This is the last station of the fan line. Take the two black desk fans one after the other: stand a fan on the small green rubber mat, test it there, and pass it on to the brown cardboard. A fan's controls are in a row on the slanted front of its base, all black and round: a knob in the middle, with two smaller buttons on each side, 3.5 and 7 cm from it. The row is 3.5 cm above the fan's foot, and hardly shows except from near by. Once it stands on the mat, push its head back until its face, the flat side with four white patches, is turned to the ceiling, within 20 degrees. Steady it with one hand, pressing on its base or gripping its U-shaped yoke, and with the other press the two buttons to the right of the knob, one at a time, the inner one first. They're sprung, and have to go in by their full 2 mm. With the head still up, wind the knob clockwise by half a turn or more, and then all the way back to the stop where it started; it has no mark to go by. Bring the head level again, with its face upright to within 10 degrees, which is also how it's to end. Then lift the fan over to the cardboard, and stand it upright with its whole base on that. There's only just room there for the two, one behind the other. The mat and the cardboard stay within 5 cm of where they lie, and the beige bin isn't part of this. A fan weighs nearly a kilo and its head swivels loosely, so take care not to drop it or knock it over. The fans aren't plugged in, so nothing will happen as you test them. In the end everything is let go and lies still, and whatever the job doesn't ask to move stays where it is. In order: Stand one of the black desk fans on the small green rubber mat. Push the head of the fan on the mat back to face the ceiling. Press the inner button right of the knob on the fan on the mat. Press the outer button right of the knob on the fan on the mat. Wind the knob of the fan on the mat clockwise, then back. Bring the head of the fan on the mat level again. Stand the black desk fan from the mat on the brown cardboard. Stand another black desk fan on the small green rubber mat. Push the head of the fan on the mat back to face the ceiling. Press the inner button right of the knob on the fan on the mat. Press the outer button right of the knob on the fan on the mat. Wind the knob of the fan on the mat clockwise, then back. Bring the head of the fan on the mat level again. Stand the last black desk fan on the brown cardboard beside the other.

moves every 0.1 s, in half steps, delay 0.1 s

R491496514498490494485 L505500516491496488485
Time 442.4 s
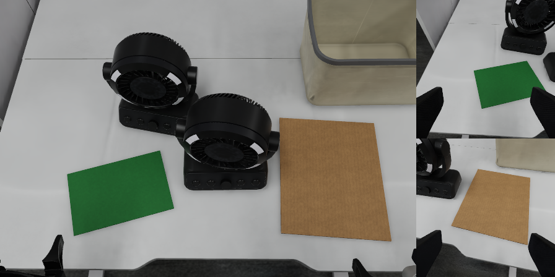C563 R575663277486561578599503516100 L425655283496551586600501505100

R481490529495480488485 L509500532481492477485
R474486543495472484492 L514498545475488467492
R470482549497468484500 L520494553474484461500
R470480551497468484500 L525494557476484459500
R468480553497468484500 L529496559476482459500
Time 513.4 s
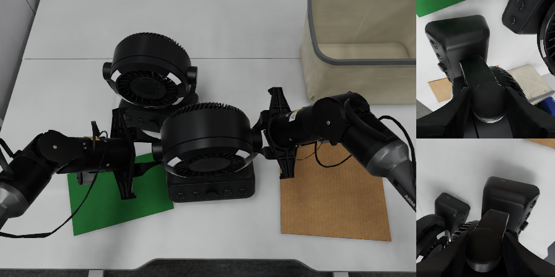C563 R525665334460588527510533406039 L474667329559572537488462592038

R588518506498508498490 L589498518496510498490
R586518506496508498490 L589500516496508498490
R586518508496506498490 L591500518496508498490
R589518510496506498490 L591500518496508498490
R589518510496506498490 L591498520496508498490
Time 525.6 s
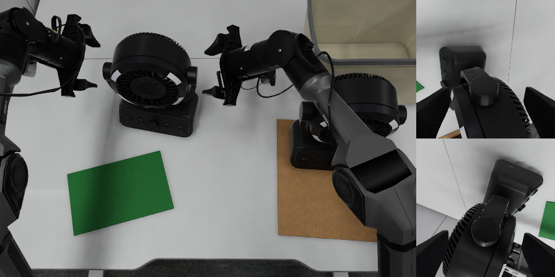C563 R499666377437571532494537407085 L436664380527588539506458591085

R494506500 L498520496494502500500
R496506498 L498518496494502500500
R498504498 L500516496494502500500
L500508496
hold
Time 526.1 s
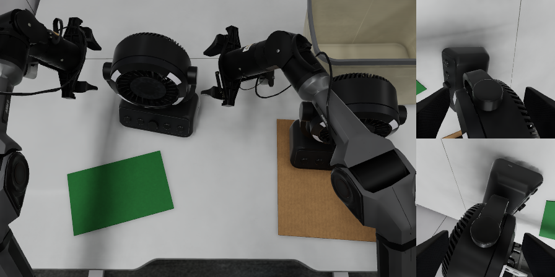C563 R499667377437571532494536407085 L436666380527589537507460591085

hold
hold
hold
hold
hold
hold
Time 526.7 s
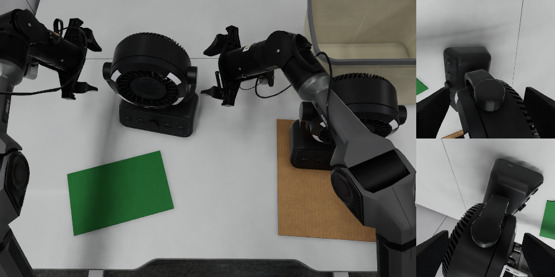C563 R498667377437571532493536407085 L436666380528589535508461592085

hold
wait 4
R488508507500500500480 L508512506500500500480
R480516511502500500480 L515520511500498500480
R475520513502500500489 L519526515500498500488
R479518513 L519526515
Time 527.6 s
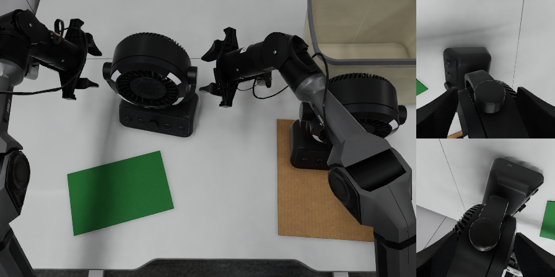C563 R497669377437571532493536407065 L437667380528589535508462592066

R483512513 L517522515
R487508513 L515520513
R487506513 L513520511
R486508511 L513518511
R486508511 L513518511
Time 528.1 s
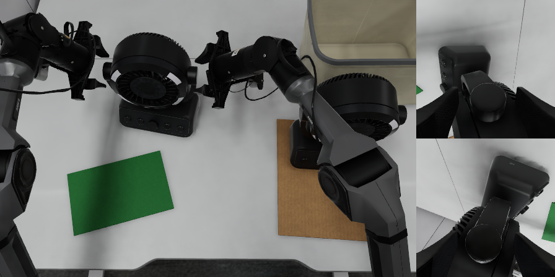C563 R493672379437571532493536407065 L439671382528589535508461592065

R490504508 L508514510
R496500508 L506510508
R500498506 L504506506
R500496504 L502504506
R500496504 L502504506
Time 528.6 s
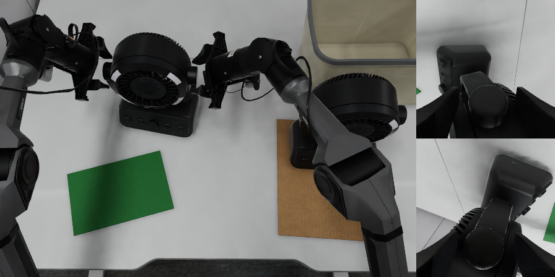C563 R492673379437571532493536407065 L440673383528589535507462592065

R500498504 L502504504
R500498504
hold
L500504498
hold
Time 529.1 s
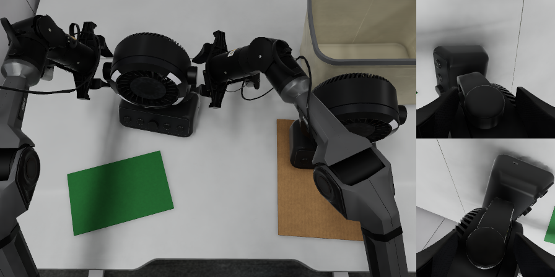C563 R492673380438571532493536407065 L441673384527589536507461592065

hold
R500500500500500500460 L500500498500500498460
R500500500500500500460 L500500498500500498460
R500498500500500500471 L500500500500500498470
R500498500500500500481 L500496502502500498481
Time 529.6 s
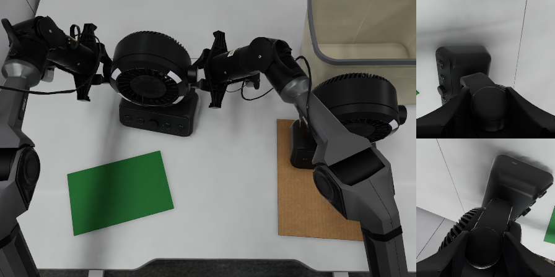C563 R492673380438571532494536407040 L441674384527589535507462592040

R500498500500500500481 L500496502502500498481
R500498502500500500481 L502496502502500498481
L502496502
hold
R496472490 L498472490
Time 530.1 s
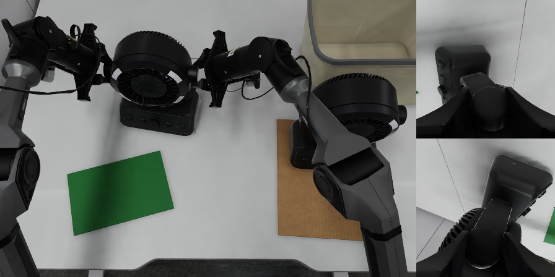C563 R492673380438572532494537407040 L441674384528589536507461592040

R491448480 L493446480
R491450480 L493448482
R493454484 L495452486
R496456492506500504490 L498454494
R498456498508500504490 L500454498506500502490
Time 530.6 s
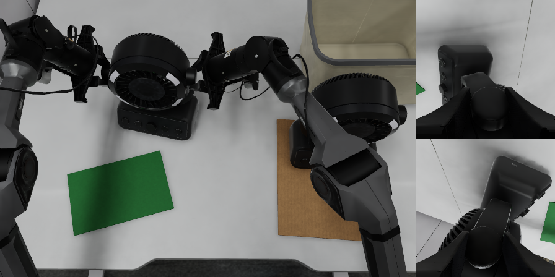C563 R491673378439574530494533406040 L440673381528590533507464593040

R500456498508500506490 L500454500506500502490
R500456498508500506490 L500454500508500500490
R500460502508500504490 L500460502508500500490
R498468504506500504490 L500468504508500500490
R498478504 L500480506506500500490
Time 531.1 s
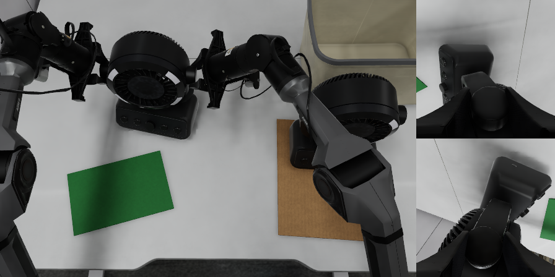C563 R491670377439573531494535406040 L440670381528590533507464593040

R498488502 L500490504
R498494502
R498496502
hold
hold
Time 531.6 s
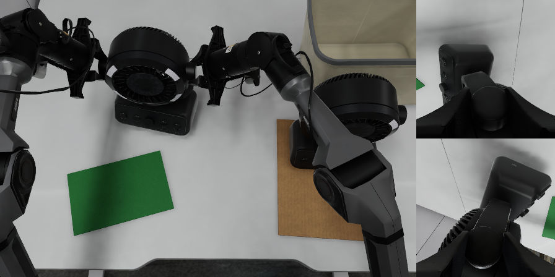C563 R491667377439572532494537407040 L440667381528589535507462592040

L502506502
L502506502
L500504502
L500504502
L500504502
L502504502
R491502484498492500490 L493504472498492500490
R483502469498486500490 L483506443496484500490
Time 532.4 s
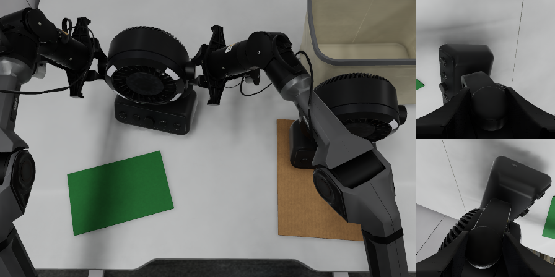C563 R491667378438572532494537407040 L440667381528589535507462592040

R485502471498486500490 L484504449496486500490
R478500463498486502490 L481500439498484502490
R476496459498482502490 L477498429498482502490
R474494453498480500490 L474498415498478500490
R478496463498484500490 L479498437498484500490
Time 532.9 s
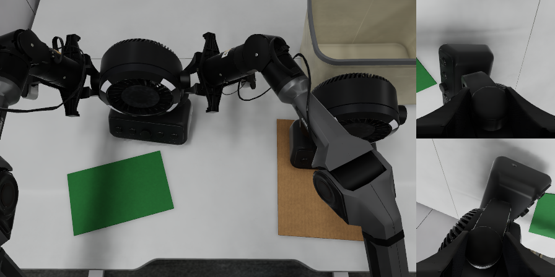C563 R488668371435572524505536407040 L436668369524590537496463593040

R478496461498484500490 L481498435498484500490
R476498457498482500490 L481500427500480502490
R474498449498478500490 L480500415498478500490
R478500459496484500490 L483500435498484500490
R478502459496484500490 L483502435498484502490
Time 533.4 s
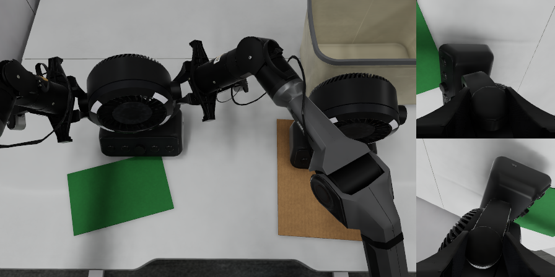C563 R483667365433572516516536408040 L433667356520590539485463592040

R474502455498482500490 L483502427498482502490
R470500447498480500490 L478502415498478500490
R476502457496486500490 L483504435496484500490
R476504457496486500490 L483504435496484500490
R474504453496482500490 L485506427496482500490
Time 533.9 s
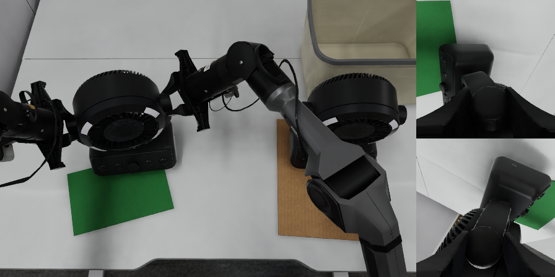C563 R478667357431572508527535410040 L429666342515590541474463589040

R468504445496478498490 L482506413496478500490
R476504457496484498490 L485506435496484500490
R474506457496484498490 L485506435496484500490
R470508453496484500490 L483508429496482500490
R468510447494480500490 L482510419496480500490
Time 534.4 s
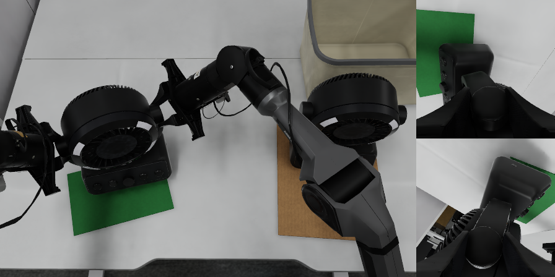C563 R473666348431573500538536415040 L426666328510590543463463585040

R472512455494484498490 L485510435494484500490
R476518461492488498490 L488516445494486500490
R480520467494490498490 L490518452494488500490
R481520469494490498490 L490520456494488500490
R483522471494492498490 L490520460494490500490
